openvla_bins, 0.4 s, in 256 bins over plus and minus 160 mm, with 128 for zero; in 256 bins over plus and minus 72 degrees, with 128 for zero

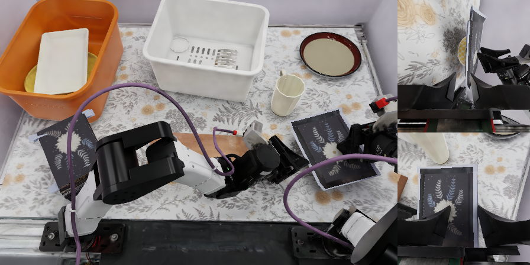R 401 25 771, -24 -39 89, 96 -22 17, 66. L 258 81 765, 77 -27 58, 37 -55 -75, 35. Camera 775, -1 -48 -88

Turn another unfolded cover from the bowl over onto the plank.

128 128 128 128 128 128 183 128 128 128 128 128 128 101
